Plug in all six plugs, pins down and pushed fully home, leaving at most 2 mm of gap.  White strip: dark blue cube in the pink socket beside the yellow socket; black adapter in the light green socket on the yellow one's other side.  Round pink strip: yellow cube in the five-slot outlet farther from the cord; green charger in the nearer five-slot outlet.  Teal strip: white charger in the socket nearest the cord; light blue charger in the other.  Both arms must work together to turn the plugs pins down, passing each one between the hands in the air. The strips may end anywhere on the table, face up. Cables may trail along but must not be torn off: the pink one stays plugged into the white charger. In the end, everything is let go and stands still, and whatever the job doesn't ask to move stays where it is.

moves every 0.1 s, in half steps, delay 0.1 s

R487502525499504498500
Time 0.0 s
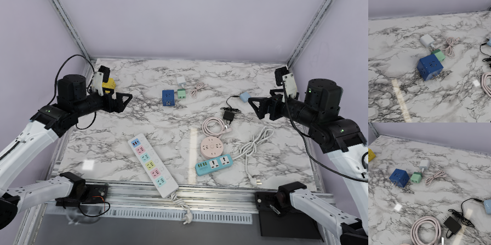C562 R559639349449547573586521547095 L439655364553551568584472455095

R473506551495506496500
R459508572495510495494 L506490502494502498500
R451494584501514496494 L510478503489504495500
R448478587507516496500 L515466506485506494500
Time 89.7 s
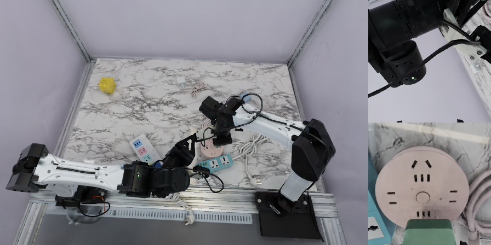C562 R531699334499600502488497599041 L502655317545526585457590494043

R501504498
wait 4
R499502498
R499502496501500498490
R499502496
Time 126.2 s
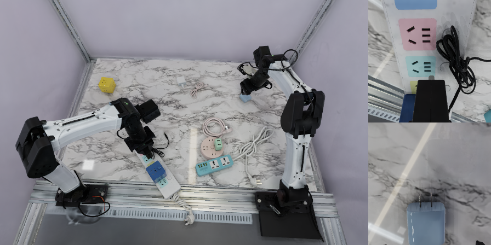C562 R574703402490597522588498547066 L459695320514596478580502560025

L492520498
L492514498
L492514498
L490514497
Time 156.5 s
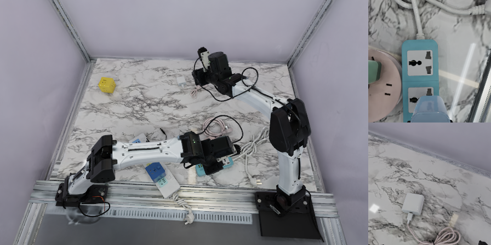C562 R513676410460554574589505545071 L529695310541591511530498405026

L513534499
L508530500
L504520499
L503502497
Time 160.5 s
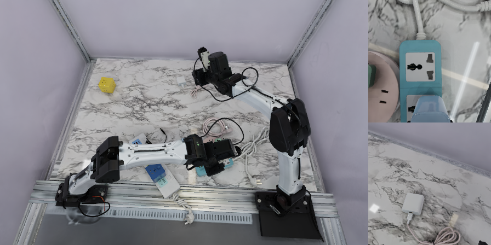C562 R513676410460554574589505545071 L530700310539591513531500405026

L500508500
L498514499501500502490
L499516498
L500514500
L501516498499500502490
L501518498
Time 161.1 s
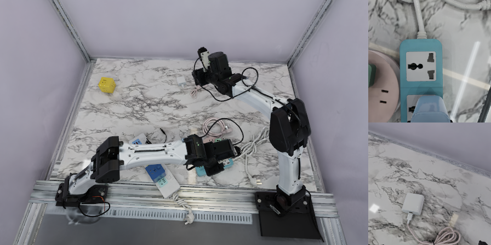C562 R513676410460554574589505545071 L530701310539591513531500405026

L499522498499500504490
L499526498
L499526498
L499528498498500506490
L495532496498500508490
L489538495497500510490
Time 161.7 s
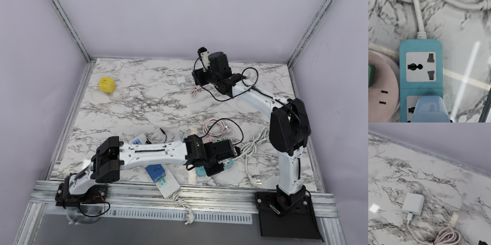C562 R513676410460554574589505545071 L530701310539591513531500405026

L485544496499500512490
L479550494498500516490
L475554493497500518490
L471558492497500518490
L471558492497500518490
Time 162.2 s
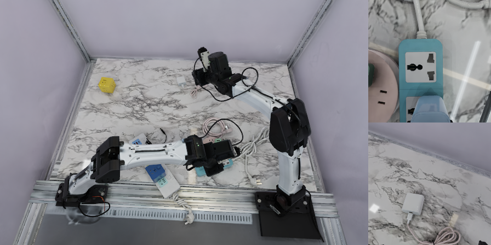C562 R513676410460554574589505545071 L529702310538592513531500405026

L469560491497500520490
L469562491496500522490
L465568490495500524490
L460574489495500526490
L456582488494500527490
L452588486493500531490
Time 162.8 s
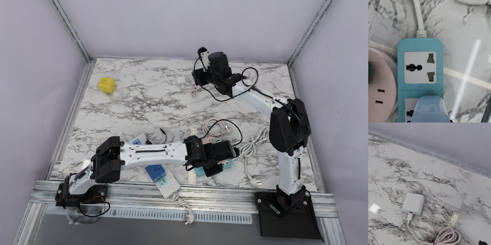C562 R513676410460554574589505545071 L529703310538592513531500405027

L450592486493500533490
L446598485492500535490
L440604483492502537490
L436610484491500539490
L432616483491500541490
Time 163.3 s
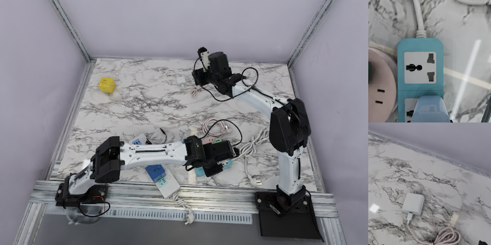C562 R513676410460554574589505545071 L529703310538592513531500405027

L432618483490502543490
L426622481489502545490
L422626480489502547490
L424626481489500547490
L424626481489500547490
L424626481489500547490
L424626481489502547490
L424626481489500547490
L424624481489500547490
L424626481489500547490
L424626481489500547490
L424626481489502547490
L424624481489500547490
L424626481489500547490
L424624481489500547490
L424624481489500547490
L500500500500500500490
hold
L496506499
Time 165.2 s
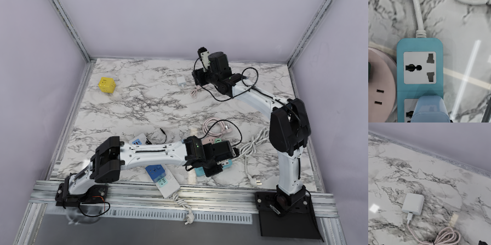C562 R513676410460554574589505545071 L529703310538592513531500405027

L494514498
L494514498
L488520497498500508490
L485528496497500510490
L483534495497500512490
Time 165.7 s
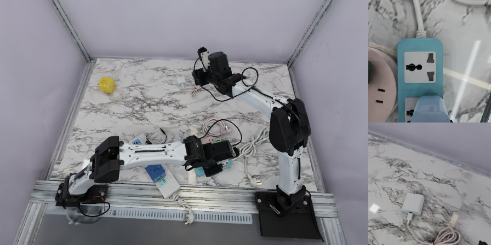C562 R513676410460554574589505545071 L529703310538592513531500405027

L479540494496500513490
L474546495496500515490
L471552494495500519490
L465558492496500522490
L465560492496500522490
L459566491495500526490
L455574489494500527490
L451580488494500529490
L447586487493500531490
L443592488493500533490
L439598487492500537490
L437600487492500537490
L436606484491500539490
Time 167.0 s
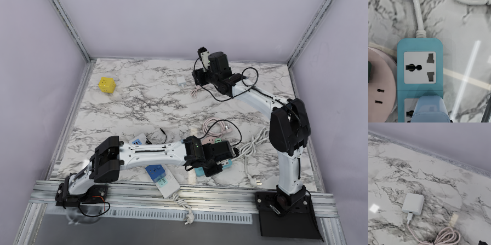C562 R513676410460554574589505545071 L529704310538591513531500405027

L430612484491500541490
L426620483490500543490
L422626482489500545490
L422620482489500545490
L500500500500500500490
L500500500
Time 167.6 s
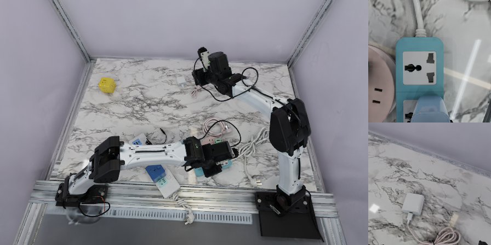C562 R513676410460554574589505545071 L528705310538592513531500405027

hold
L498504499
L494512498499500504490
L488518497498500508490
L485526496497500510490
L481532495497500512490
L477538493496500513490
L473544494495500517490
L467550493495500519490
L467552493495500519490
L463558492495500524490
L457564490495500526490
L453570489494500527490
L449576488493500531490
L443584488493500533490
L439588487492500535490
L444588486493500533490
L437594487492500537490
L433600485491500539490
L428606484491500541490
L424610483490500543490
L420616482489500545490
L414622480488500549490
L414622480488500549490
L414622480488500549490
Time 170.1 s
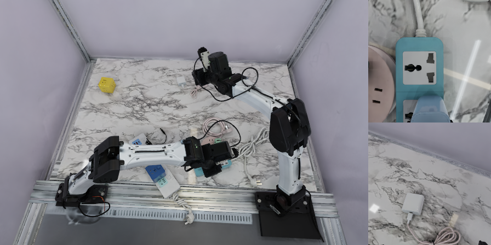C562 R513676410460554574589505545071 L528705310538591513531500405027

L414622480488500549490
L414622480488500549490
L414622480488500549490
L414622480488500549490
L414622480488500549490
L414622480488500549490
L414622480488500549490
L414622480488500549490
L414622480488500549490
L414622480488500549490
L414622480488500549490
L500500500500500500490
hold
L498504499
L494508498
L494508498499500504523
L494508498499500504523
L494508498499500504521
L496508499
L496506499
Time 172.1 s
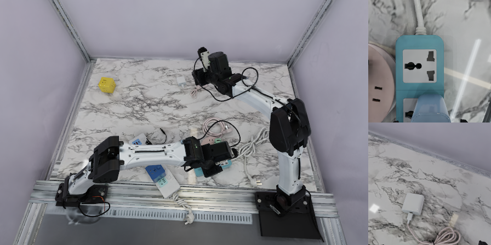C562 R513676410460554574589505545071 L528705310538592513531500405048

L498506499
L500506500
R496506501 L496494499
R493510502 L493482496501500498500
R484522504499500498500 L485460494502500494500
R477536508 L479438492501500490500
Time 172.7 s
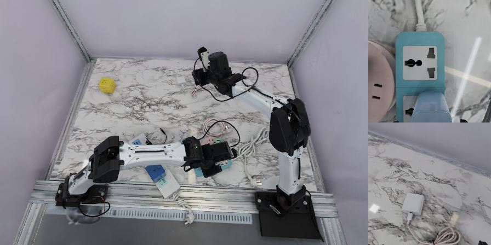C562 R513676410460554574589505545071 L526705310536592512531500405048

R464556511499500496500 L484424504495494480500
R452576516 L495418517490486470500
R448598516498502491500 L506440537481478464500
R450606515498504491500 L518462549475472462500
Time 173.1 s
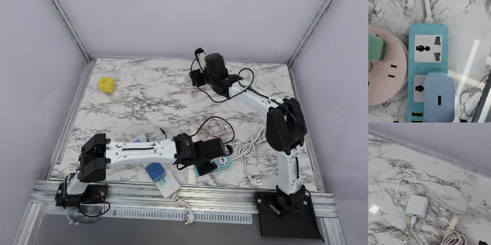C562 R509679411459554574589504546071 L522697311540591513535498406048

R454600516500504492500 L527476553470470458500
R456588517502504494500 L532478550469470456500
R459582522503506497500 L532470548468472452506
R462578523503506497500 L535458547470474450506
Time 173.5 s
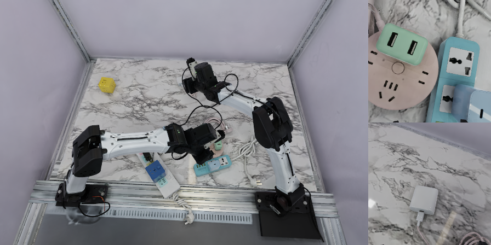C562 R502693412461556573589501546071 L520699321549587510550482415049

R472568519503504497500 L536450533478482454500
R481560517 L536450529481486457500
R487550517 L531452521482490462500
R486542519 L526456520483492464500
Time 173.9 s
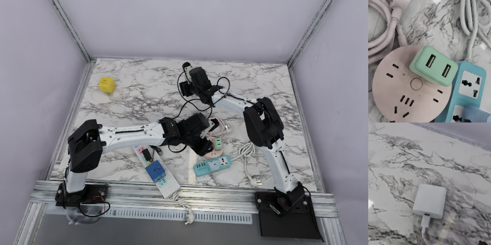C562 R498700413462556574589500545071 L521698329559580508557465426054

R487540517 L523458521486492467500
R490544512 L523460515490496470500
R493544509 L524460505494500476500
R496540505 L524460496498502479500
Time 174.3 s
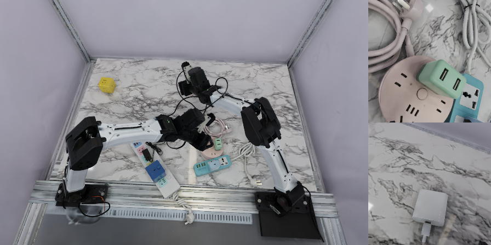C562 R497701415462555574589500545071 L521698333565576507559456432054

R495536505 L521462493499504483500
R496534505 L519464493500504484500
R496534505 L519466493500506485500
R498532501 L516466494500506485500
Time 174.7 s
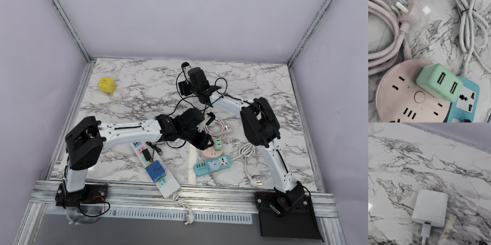C562 R497702416462555575589500545071 L522697333567574506558453433054

R498524499 L516468496501504488500
R496508499 L511476497501502490500
R496496501 L507488498
R498492501
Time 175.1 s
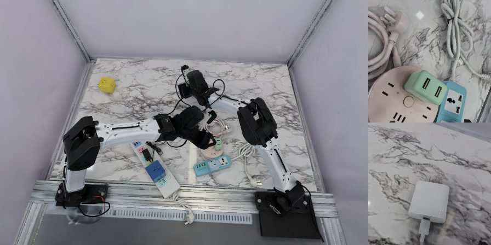C562 R497706416464556574590499544071 L524693332571570506554450432054

R499494502 L499508498
L497510497
L498508499
L498506499
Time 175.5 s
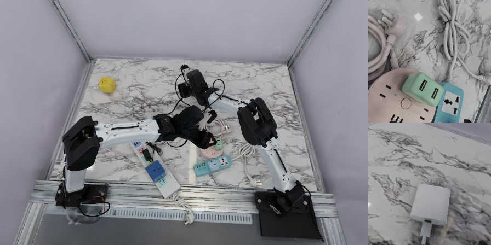C562 R497706416464556575590499544071 L524692332572569505554450432054

L500504500
L500504500
L500504500
L500504500
L500504500
L500504500
L500504500
hold
hold
L500504500
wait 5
L483496501
L464490502
L439480510498498499500
L417464516497496495500
L408444524499496489500
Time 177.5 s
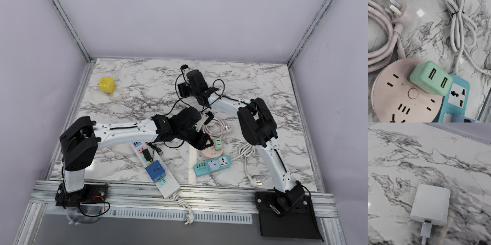C562 R496706416464556575590499544071 L519694332570571505556450434054

L437446518501498488500
L445448518498498485500
L448454521493496481500
L432456529489492478500
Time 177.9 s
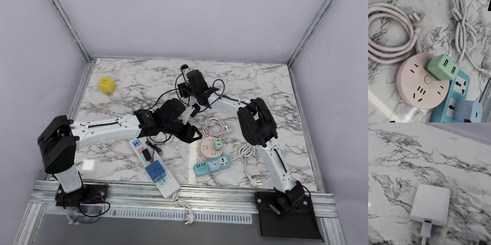C562 R496706416464556575590499544071 L509687336572569507557447438054

L446454529491492479500
L451442526493490473500
L452438522492490469500
L439440524488488468500
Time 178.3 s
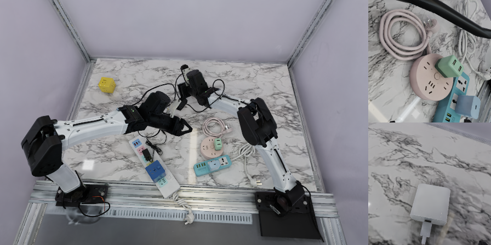C562 R497706416464556575590499544071 L499683341576564509557440444054

L452448524491490473500
L454442524492490469500
L451446519491490466500
L443452517489490466500
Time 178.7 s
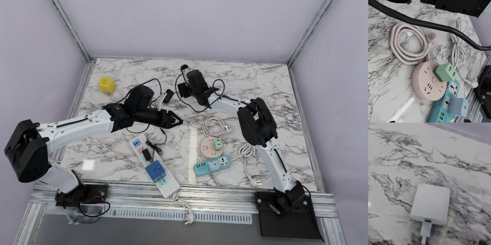C562 R497706416464556575590499544071 L491677346581557513555432452054

L438448528487488459500
L443444532484488452500
L449452533480492447500
L457458534478494444500
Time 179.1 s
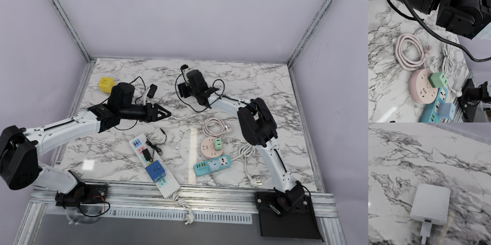C562 R497706416464556575590499544071 L479673352588544518547419466054

L467462530478502444500
L472468525480506447500
R496510513505504504500 L478484521479512450500
R492520529510508507500 L477500514477516456500
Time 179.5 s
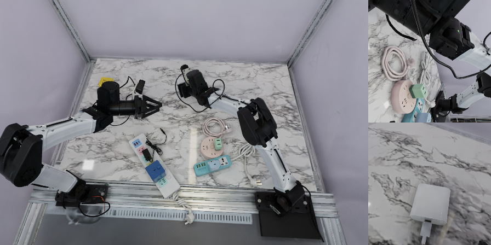C562 R497706416464556575590499544071 L473670359595524519528406480054

R493534540510510507500 L476508504480518461500
R496554543507510504500 L476506497484520467500
R503560532502508501500 L480500488491518474500
R501548525 L483502485493518479500
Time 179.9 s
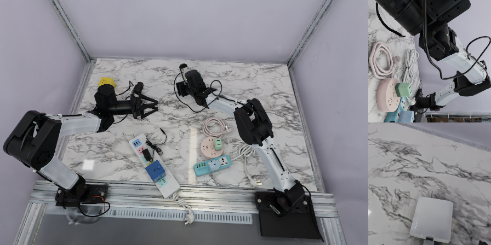C562 R494707420463552577590501543071 L470673362598512514513401492054

R501532525 L482506482495516482500
R499522525504504501500 L482514484494514486500
R502528521 L480520484493512490500
R508536515 L483512485496510493500
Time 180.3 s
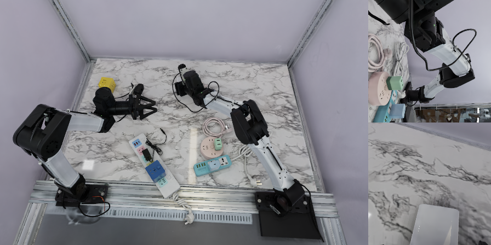C562 R492710423463550578590501543071 L468675361600503506503400497054

R506540514 L485508485498508493500
R506540514499504498500 L485512485497508495500
R503536518 L485520487497506497500
R506536514 L485520487497506497500
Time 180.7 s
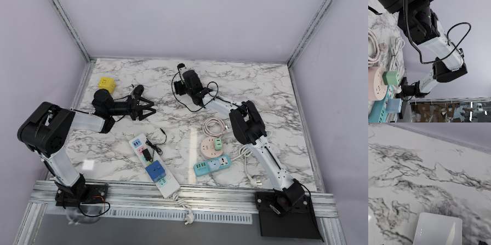C562 R491711425462549579591502543071 L467675360600499503500400499054

R509536511 L488516490
R513536504 L490512491
R514534502497504497500 L490510493
R514534502 L491512493
